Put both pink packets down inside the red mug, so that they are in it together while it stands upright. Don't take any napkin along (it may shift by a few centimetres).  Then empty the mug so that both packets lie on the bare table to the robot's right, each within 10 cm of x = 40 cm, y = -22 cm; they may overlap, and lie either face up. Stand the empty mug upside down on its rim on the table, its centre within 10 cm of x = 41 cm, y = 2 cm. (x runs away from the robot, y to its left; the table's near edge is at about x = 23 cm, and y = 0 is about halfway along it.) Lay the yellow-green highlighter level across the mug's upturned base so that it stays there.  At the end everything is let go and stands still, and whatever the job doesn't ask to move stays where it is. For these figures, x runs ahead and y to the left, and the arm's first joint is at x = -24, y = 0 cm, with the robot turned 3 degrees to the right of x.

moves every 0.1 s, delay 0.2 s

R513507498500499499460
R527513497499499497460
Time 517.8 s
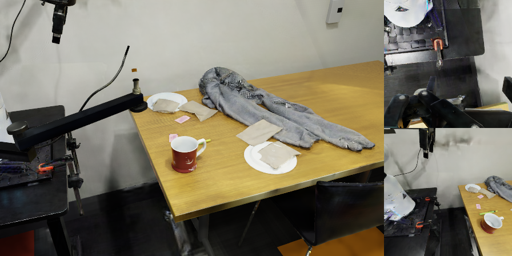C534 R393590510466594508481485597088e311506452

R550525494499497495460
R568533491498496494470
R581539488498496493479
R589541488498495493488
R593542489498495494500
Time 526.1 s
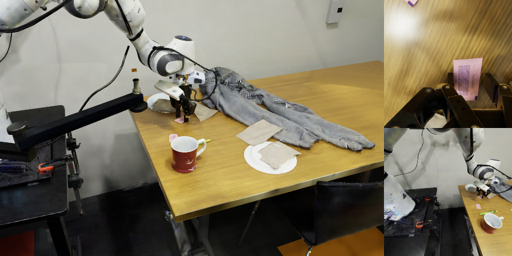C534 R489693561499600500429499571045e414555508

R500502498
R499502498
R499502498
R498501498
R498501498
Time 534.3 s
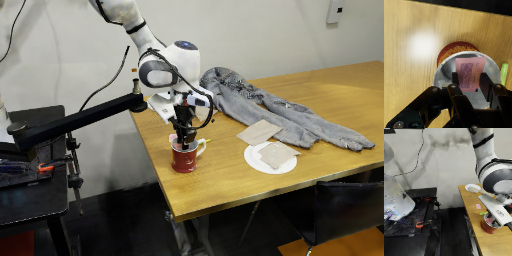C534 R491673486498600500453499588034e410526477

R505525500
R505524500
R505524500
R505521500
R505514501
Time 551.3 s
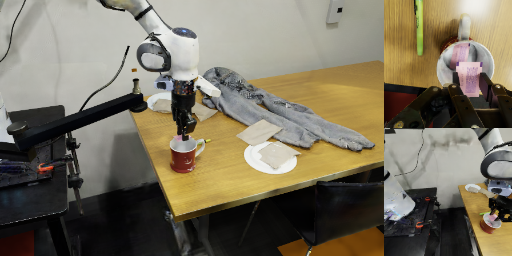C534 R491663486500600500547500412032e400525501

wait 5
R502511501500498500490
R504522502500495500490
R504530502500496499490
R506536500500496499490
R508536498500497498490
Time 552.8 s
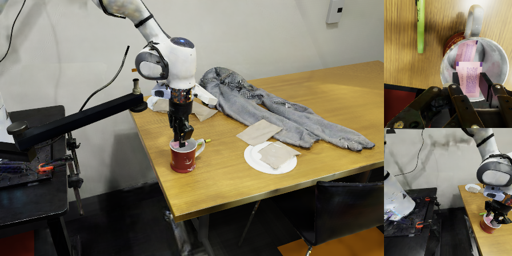C534 R488671486498600499549500413032e402528501

R513530499
R513533499
R513534499
R513534499
R512533499
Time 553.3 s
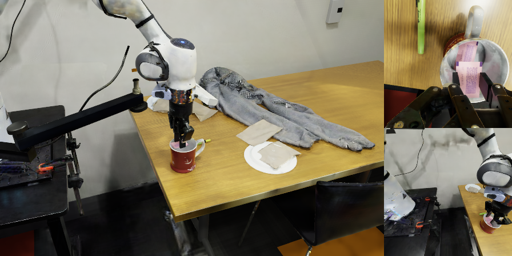C534 R489671486498600501549501413032e403529501

R511532499
R511527498
R511520499
R511515499
R510511499
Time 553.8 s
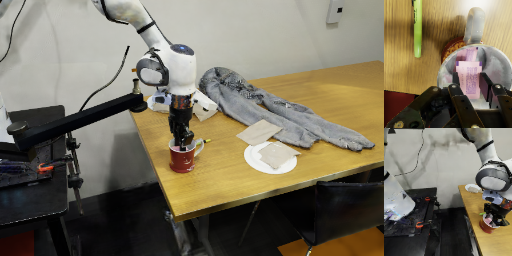C534 R489676486499600499550500413032e405532502

R508507499
R505503500
R502500501
R500498502
R499498501
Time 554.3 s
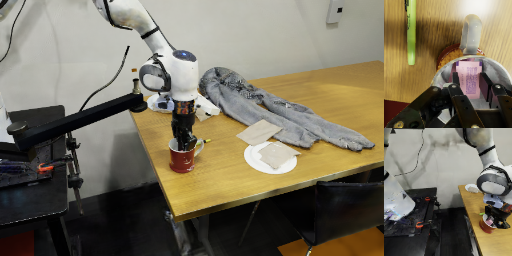C534 R492680486500600500551500414032e408536502

R498498501
R498498500
R498498500
R498498500
R498498500
R498498500
R498498500
R498498500500500501514
R498498500500500501513
R498498500500500501513
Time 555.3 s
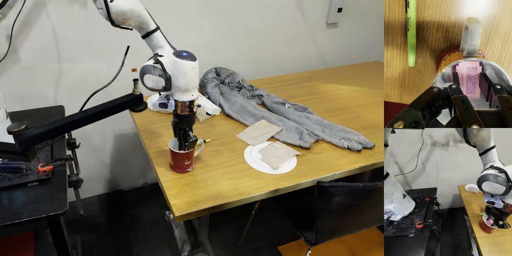C534 R492680486501600500551500414032e408536502

R498498500500500501508
R498498500
R498499500
R497499500
R497499500
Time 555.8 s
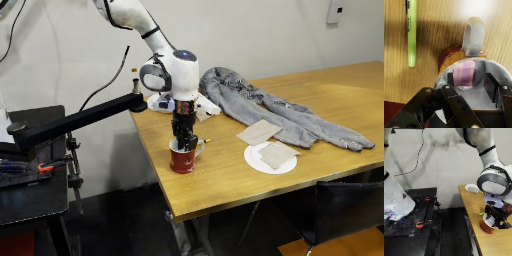C534 R492680486501600500551500414045e407535502

R497499500
R497499500
R498499500
R498486499
R499472499
R501457501499501501500
R502446504498501503500
R505448507496502507500
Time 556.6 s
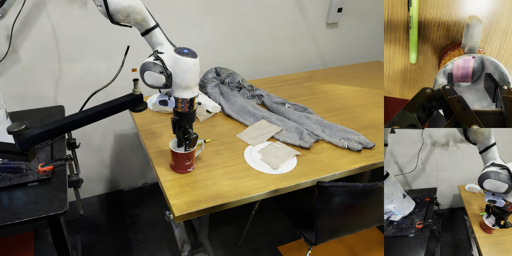C534 R492676486499600500551500414045e406533502

R508454510494502510500
R512467510494502510500
R517478509493501509500
R516491505494501506500
R515501502495501503500
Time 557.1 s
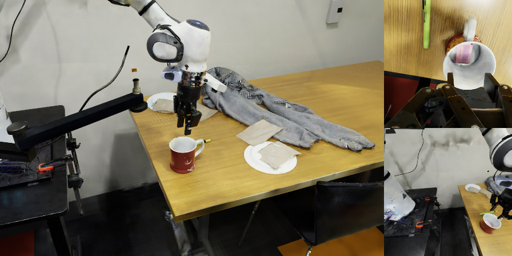C534 R492656489487599496551503414045e401527502

R514508499495500501500
R513510498496500500500
R512510498496500499500
R512508499497500499500
R511506500
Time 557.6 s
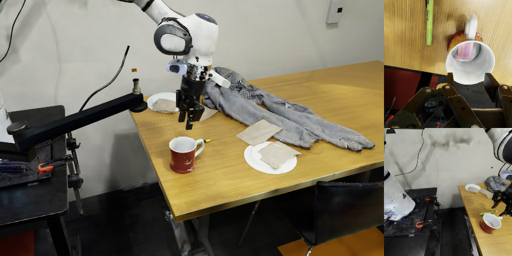C534 R493655490484599494551503414045e401528502

R509505500
R506502500
R502500500
hold
R498498500
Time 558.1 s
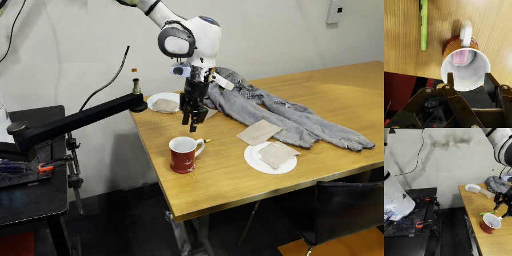C534 R496657489485598490551499414045e403531504

R498498501
R498498501
R498499502
R498499502
R498499502
R498499502
R498499502
R508508507498500505500
R519516512495500510500
R523519511494500510500
R529534507492499510500
R527544503491498510500
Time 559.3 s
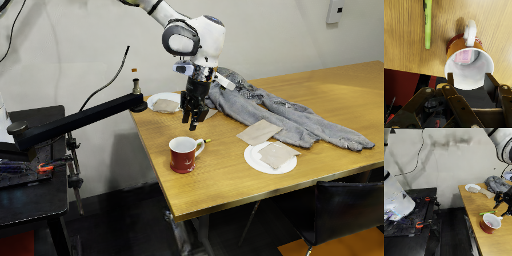C534 R496656492479597491550502413045e405534504

R524548501491498509500
R520539500493498506500
R514535498495498504500
R508529497496498502500
R504525498497499501500e506526505
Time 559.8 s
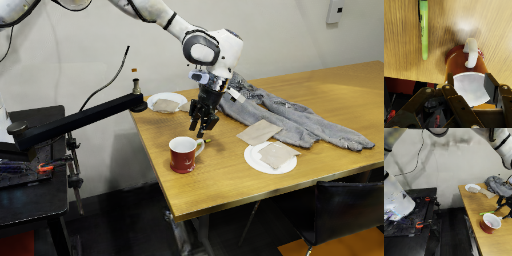C534 R502668494469594484550502414045e415550504

R502522498e504522506
R502520499
R502519499
R502518499
R502519499
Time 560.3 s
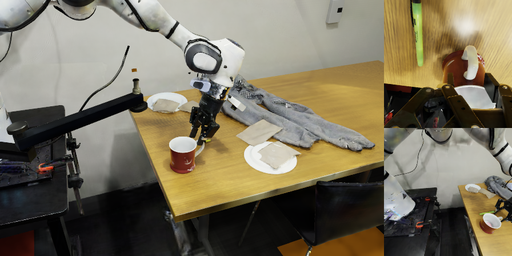C534 R502673493467593483550502414045e416556504

R503519499
R504517499
R505515500
R506513500499498498500
R506512500499498498500
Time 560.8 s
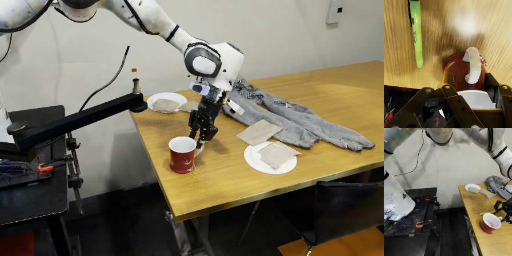C534 R500675492466592483550502413045e417557504

R506512500499498498500e500515507
R506511499498498498500e500514507
R506509499498497499500
R504505499
R503501500
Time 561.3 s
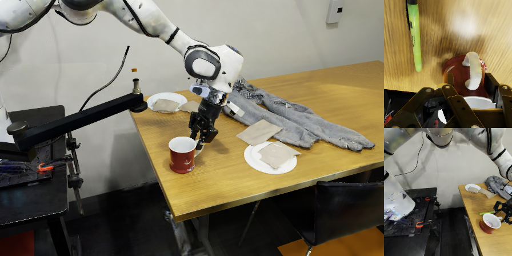C534 R501678492467593482550501413045e417559506

R502498499
R501496499
R499497500
R498498501
R497499501
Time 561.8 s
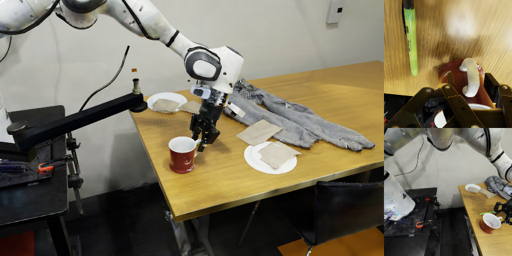C534 R502679492468593480552499415045e417562506

R497499501
R497499501
R497499501
R497499501
R497499501501501500460
R497499501501501500460
R497499501501501500460
R497499501501501500466
R497498501501501500476
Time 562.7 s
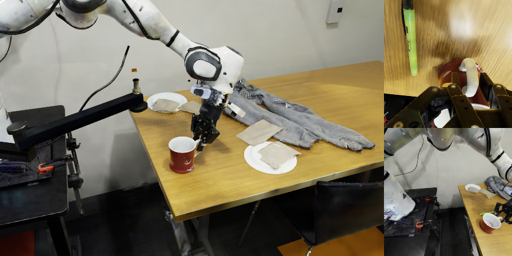C534 R502679492468593480552499415029e417562506

R498498501501500500485
R499498501501500500487
R500498500500500500487
R501498500500500500487
R501498499
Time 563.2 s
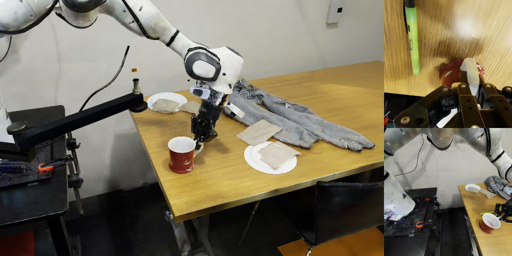C534 R501679492467593481551501414013e417561506

R501498499
R501498499
hold
R501484499501500497490
R501470499502500495490
R500457504505496490490
R496448509508492486490
R490451518512485482490
R483458527515479480490
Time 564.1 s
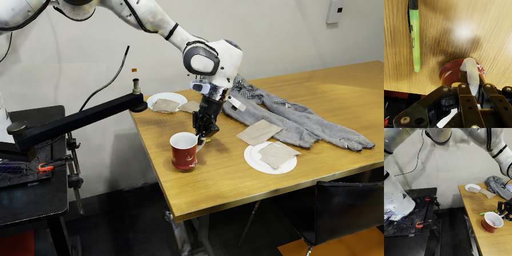C534 R504672493474595484553501415013e414554506

R478468531518475480490
R476474533520473481490
R477478533522472482490
R481478531523471482490
R485479529525472483490
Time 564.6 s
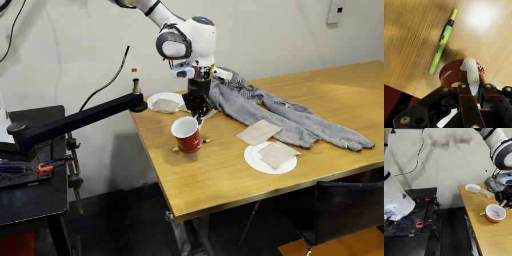C534 R501659506502600504578501437013e402531505

R489480527526472484490
R491483526528473486490
R494486525528473488490
R495492526529473490490
R494496528530473493490
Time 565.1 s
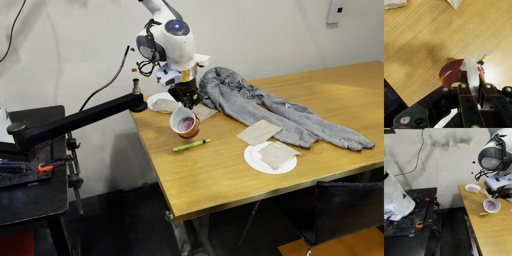C534 R496654519511592537595502468013e399521493

R496500530532474496490
R500504532532474498490
R505511532532475501490
R507518532531476503490
R509526529529478505490
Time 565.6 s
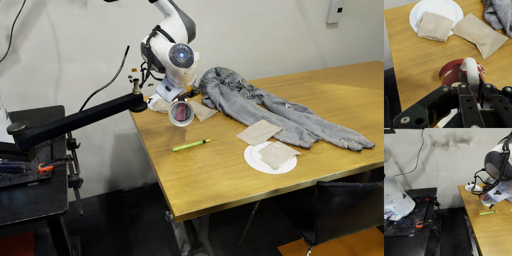C534 R488650531496571571600500506013e405523482

R509532525526480507490
R509541518519484507490
R509548511514487507490
R508546505508492505490
R507541501504495504490
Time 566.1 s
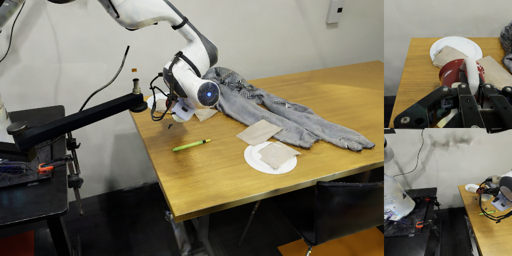C534 R487655542471543586595498533013e419541478

R506533498502497504490
R504525497501498504490
R503519496501499504490
R502515495501499504490
R501514495501499504490
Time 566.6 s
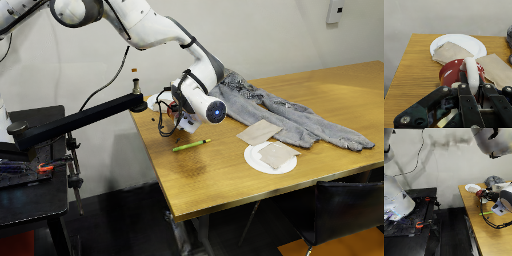C534 R488664543469540586593497536013e424552478

R500513495501499504490
R499513495501499504490
R499514495501499504490
R499514495500499504490
R501511496500499503490
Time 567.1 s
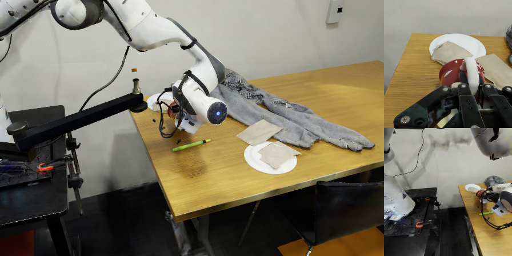C534 R489664543468539586593497536013e425554477

R501506498
R502501500
R501498501
R500497500
R499498500
